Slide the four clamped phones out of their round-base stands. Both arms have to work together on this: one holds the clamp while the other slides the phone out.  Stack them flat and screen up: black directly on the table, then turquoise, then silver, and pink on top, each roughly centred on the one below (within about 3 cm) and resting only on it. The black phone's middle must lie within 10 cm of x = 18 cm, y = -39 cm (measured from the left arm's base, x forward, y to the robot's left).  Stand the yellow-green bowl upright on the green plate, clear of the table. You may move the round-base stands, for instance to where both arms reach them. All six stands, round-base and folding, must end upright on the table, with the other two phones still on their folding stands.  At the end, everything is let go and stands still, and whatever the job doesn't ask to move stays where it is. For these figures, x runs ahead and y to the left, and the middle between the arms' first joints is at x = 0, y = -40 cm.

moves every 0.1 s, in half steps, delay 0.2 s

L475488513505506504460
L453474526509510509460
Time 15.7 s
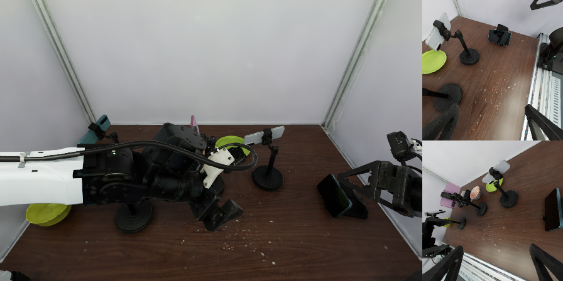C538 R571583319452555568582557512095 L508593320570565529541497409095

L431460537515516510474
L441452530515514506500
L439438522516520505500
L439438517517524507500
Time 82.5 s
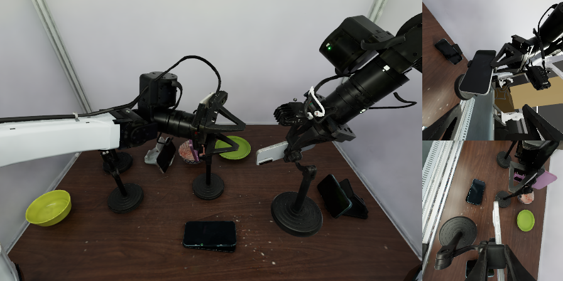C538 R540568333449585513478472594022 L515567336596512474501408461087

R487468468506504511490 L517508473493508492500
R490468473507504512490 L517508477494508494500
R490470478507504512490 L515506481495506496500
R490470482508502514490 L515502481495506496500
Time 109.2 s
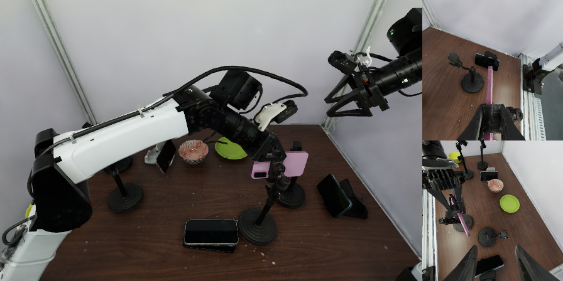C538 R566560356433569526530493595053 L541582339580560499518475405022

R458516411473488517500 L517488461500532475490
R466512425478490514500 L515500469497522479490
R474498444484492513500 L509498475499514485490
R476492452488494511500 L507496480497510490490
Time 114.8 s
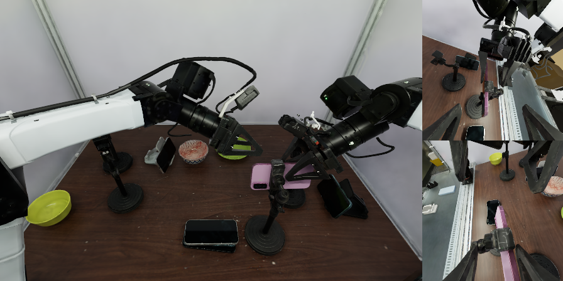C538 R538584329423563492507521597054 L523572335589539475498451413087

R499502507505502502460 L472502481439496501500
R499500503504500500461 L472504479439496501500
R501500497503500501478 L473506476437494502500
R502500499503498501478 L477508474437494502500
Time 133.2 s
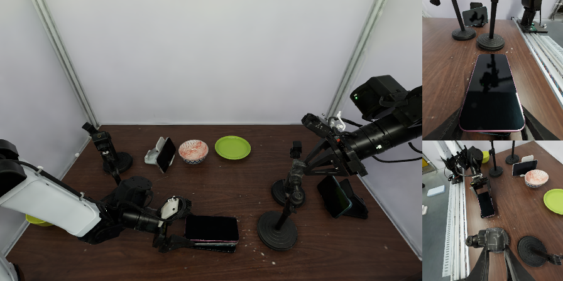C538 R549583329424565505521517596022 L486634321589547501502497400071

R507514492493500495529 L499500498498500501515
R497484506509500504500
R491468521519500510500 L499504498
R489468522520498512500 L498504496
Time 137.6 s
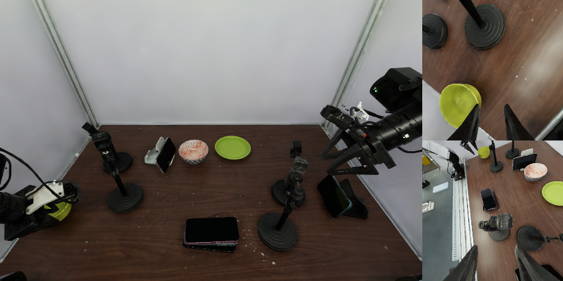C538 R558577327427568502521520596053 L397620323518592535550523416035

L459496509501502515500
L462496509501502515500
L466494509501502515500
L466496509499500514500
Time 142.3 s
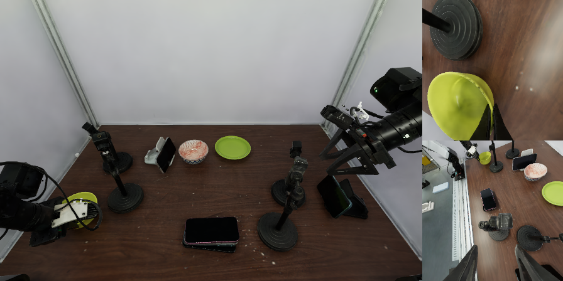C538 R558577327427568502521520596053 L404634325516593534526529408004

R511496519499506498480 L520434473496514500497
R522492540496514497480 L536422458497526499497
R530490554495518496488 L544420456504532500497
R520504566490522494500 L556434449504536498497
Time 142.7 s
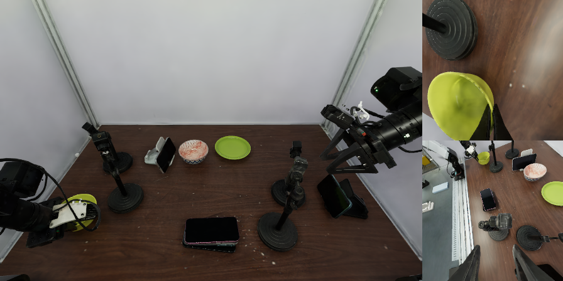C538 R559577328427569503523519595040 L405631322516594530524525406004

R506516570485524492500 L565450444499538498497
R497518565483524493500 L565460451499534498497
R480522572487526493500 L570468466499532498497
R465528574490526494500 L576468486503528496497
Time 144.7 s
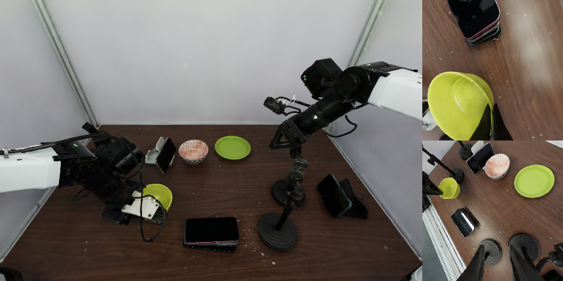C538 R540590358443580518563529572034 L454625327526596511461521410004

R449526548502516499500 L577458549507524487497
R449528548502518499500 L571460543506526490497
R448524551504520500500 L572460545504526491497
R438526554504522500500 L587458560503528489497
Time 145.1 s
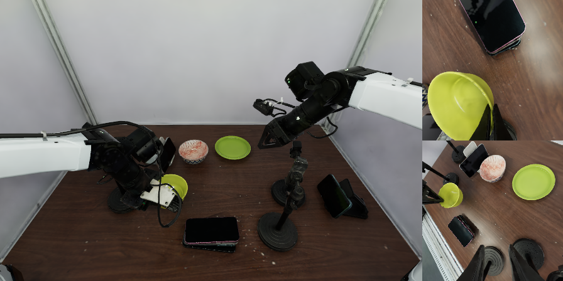C538 R534593362446582520569529567034 L463623335528595510454522414004

R447524545504518500500 L570462546503524489497
R447526545503518501500 L562466539501526490497
R446526547503520501500 L562466539501526493497
R441526550503522501500 L575464550501528490497
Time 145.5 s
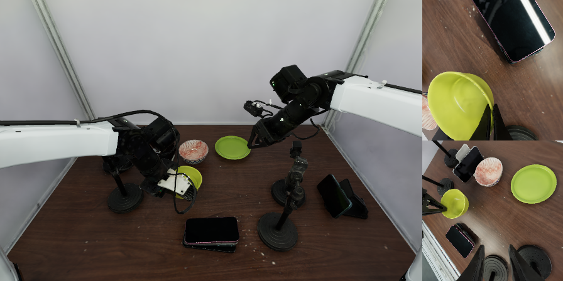C538 R528597366449583523574528561034 L473623343530595508448523418004

R445526541503518501500 L564468543501524490497
R453528535503516501500 L550472530500522491497
R459522534504516500500 L540470524499522494497
R460516535505514502500 L540466528500520491497
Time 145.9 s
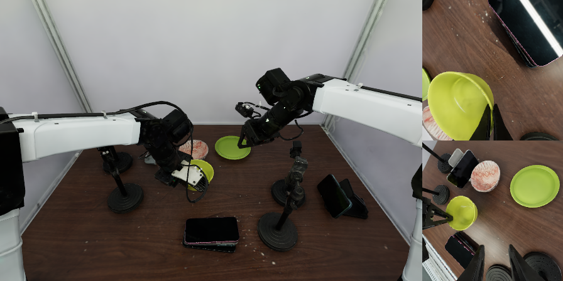C538 R522601370452584525579528555034 L482623351531595506442524422004

R459516534505512502500 L537468526500518491497
R463518529505510502500 L527472517500516491497
R469516526505510502500 L526470513500514491497
R469514523505508502500 L524468514500514491497
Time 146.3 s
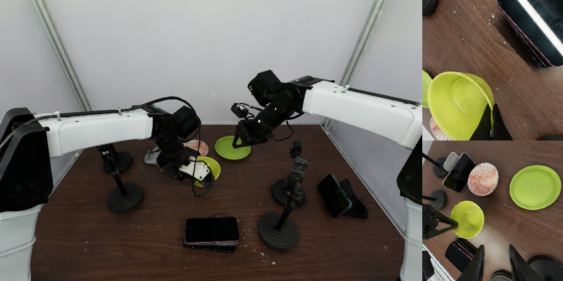C538 R519602372454585527582528551034 L486623355531595504437524426004

R469512523505508502500 L525468516500512491497
R469512523505506502500 L524468514500512491497
R469516522505506502500 L523470513500512491497
R474516519505506502500 L518470508500512491497
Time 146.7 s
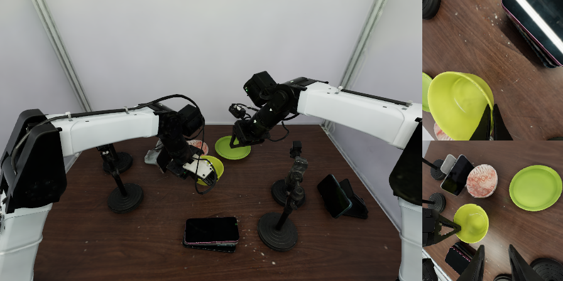C538 R517603374455585528583528548034 L489623357531595503435523428004

R477514517505504502500 L515468506500510491497
R479510516505504502500 L510468501500508491497
R479508516506502503500 L510466501501508490497
R479508516506502503500 L511466503501508490497
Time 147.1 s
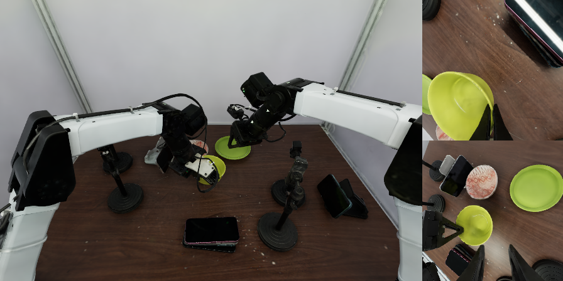C538 R516604374456585528584528547034 L490624358530595502434522429004

R479508516506502503500 L511466503501508490497
R483510514 L511468503501506490497
R487508509 L506478503501504493497
R494502506 L501490502
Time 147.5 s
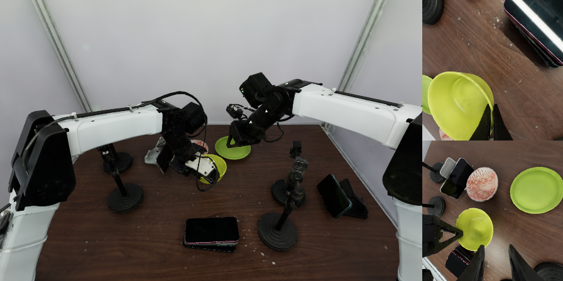C538 R515605375455584530584528547034 L491621358532595501433524430004

L496494502
L497496504
L499498503
R503500496
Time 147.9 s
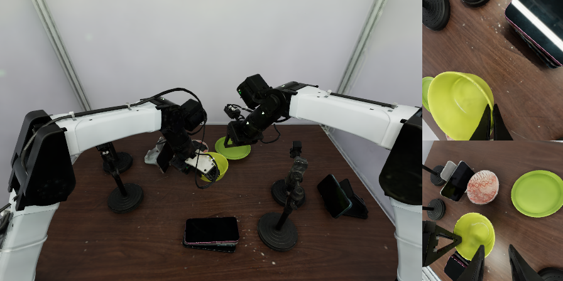C538 R513605376455583532584528547034 L492620358534594500432525431004

R503500496
R503500496
R503500496
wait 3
R491528500496500502500
R477556503495500507500
R472568504493500508500
R463584504493500508500
R455588504496498509500
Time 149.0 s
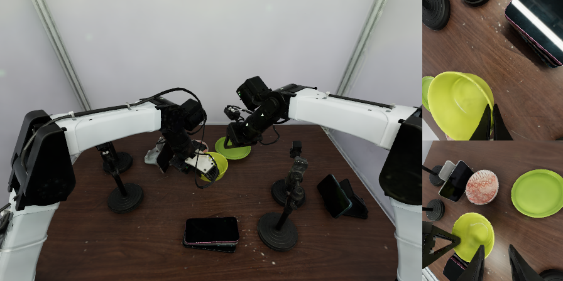C538 R513608377455584531584528546034 L492620358535594500432525431004

R458576502499498507500
R468550504501498506500
R478524505501500506500
R486506508501500506500
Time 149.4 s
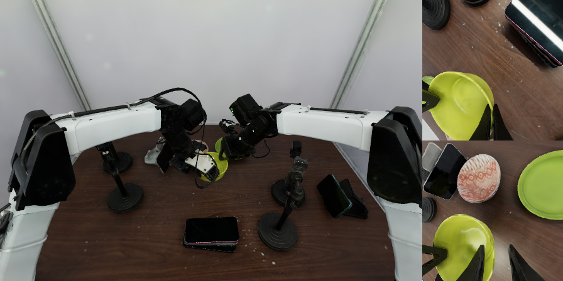C538 R509621376454584529584530545034 L492620358535594500432525431004

R492506507
R495508503
R495508503
R495508503
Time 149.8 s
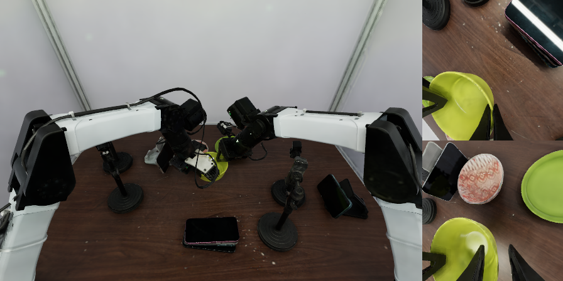C538 R507622377453583530583531546034 L492620358535594500432525431004

R498508501
R500506500
hold
R501498502501500502466
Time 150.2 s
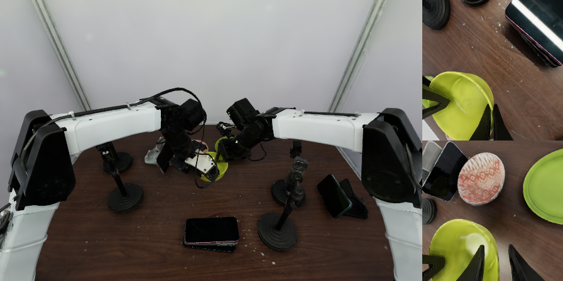C538 R506623377452583529583532546034 L492620358535594500432525431004

R503498501500500500466
R502500499500500500482
R502498499500502500494
R500498500500502500494
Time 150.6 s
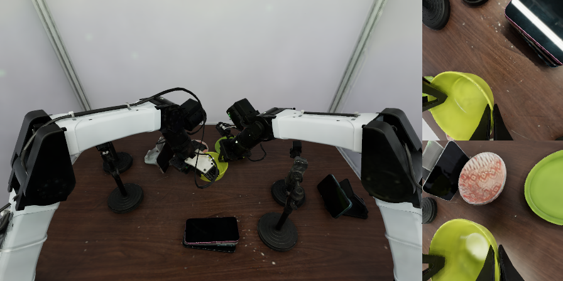C538 R506623377452583529582532547007 L491620358534594500432525431004

R502498499500502500494
L501498502500498500531
L501498502500498500531
L500498500500500500525
R499494503
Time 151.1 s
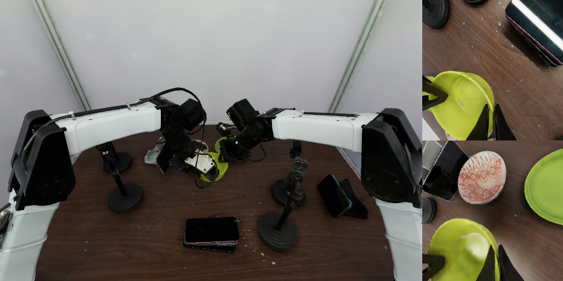C538 R506623376452583528583532546006 L492620358534594501432525431021

R499494503
R499494503
R500494504 L490472494
R499494503 L483442489
R499494503 L480434488
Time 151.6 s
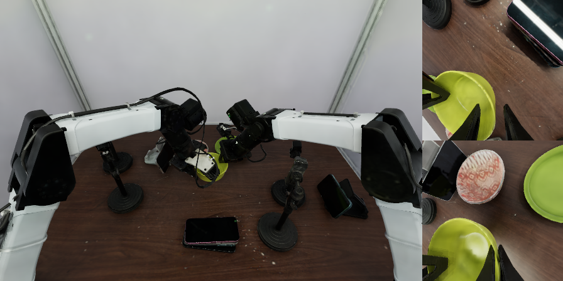C538 R506624376452583528583533545006 L492620359535594501433526431033

R528494496504504500494 L474420485
R556496490506508499494 L466418480
R561494487506508499494 L467434481
R566462517510512501494 L470462482494500506500
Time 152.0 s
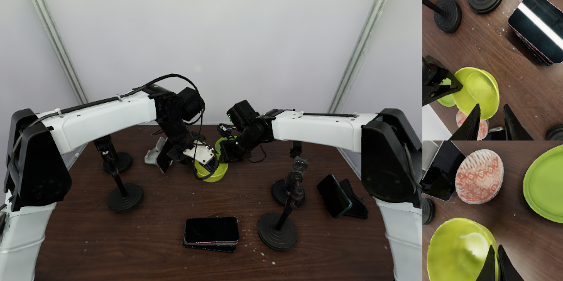C538 R508626375453584528584532544006 L491609358536593503433528431033

R563436550512514505494 L474488485494502506500
R561438553509514504494 L477504487494502506500
R558446562505516502494 L483506493494502506500
R552446567504516498494 L485508494496502505500
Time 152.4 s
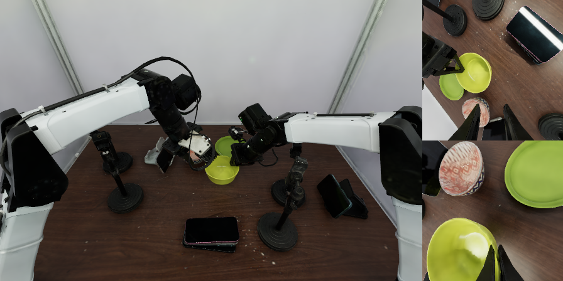C538 R518625376456584532587530539006 L490602357537593503433529431033

R543448567502514499494 L485506494496502505500
R544472572498518496494 L489506497
R548508572492522493494 L492504498
R546532564487524489494 L496504497
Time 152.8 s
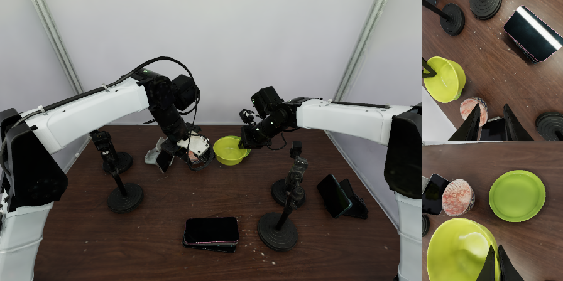C538 R525614388457580541589531533006 L488602357535594502433527431033

R541540567486528492494 L498504496
R536534567489532492494
R531530565491532496494
R528526546491526496494
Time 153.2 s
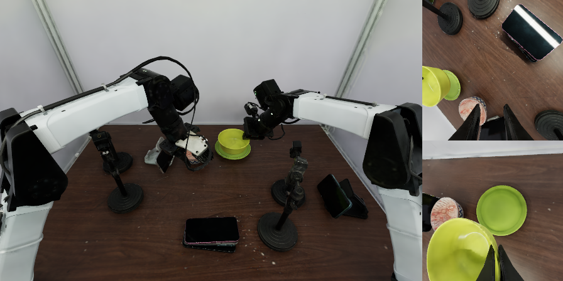C538 R530616400463582544593529524006 L487602356535594501432526431033

R526530536491524496494
R526532527491522496494
R522532529492522498494
R522532524492520498494 L503498501
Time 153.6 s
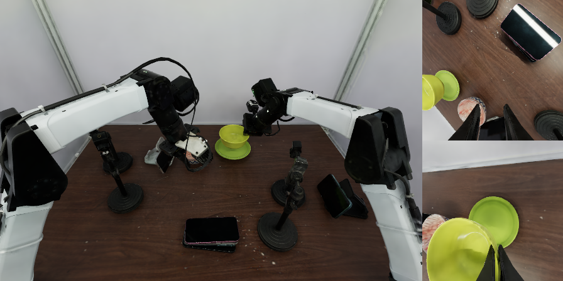C538 R532618408469582548595528514006 L487603356534594501432525431033

R523530522492518498494 L503498501
R521526518495518498494 L503498501
R521522518495516498494 L503498501
R519520519495516498494
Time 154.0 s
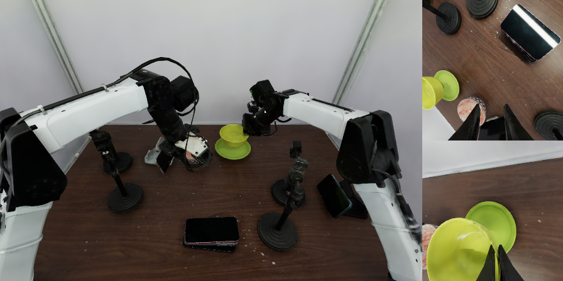C538 R533621412472583549596527508006 L487603356534594501432525431033

R518522520495514498494
R519522515495514498494
R517522507492510498494
R517518502495510498494
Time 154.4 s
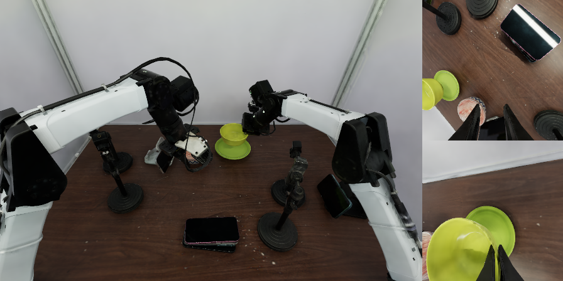C538 R533622415474582551596527504006 L487603356534594501432525431033

R514516501495508498494
R514516501495508498494
R514516501495506498494
R513516500495506498494
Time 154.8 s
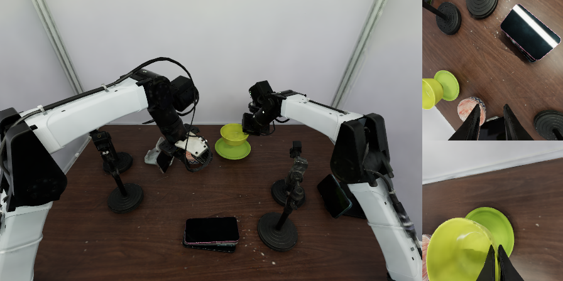C538 R534622415475583551596527502006 L487603356534594501432525431033

R511514499495504498494
R506508499
hold
R497496499
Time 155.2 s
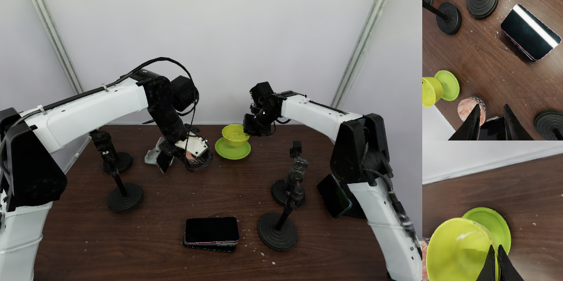C538 R536624415477584550596527499006 L487603356534594501432525431033

R496492500
R496492502
R496492502
R496494502
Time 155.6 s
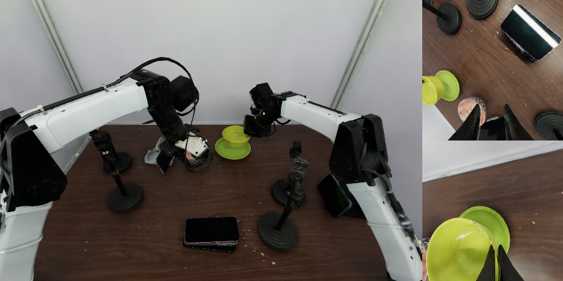C538 R536625415478585549597526499006 L487603356534594501432525431033

hold
hold
hold
hold
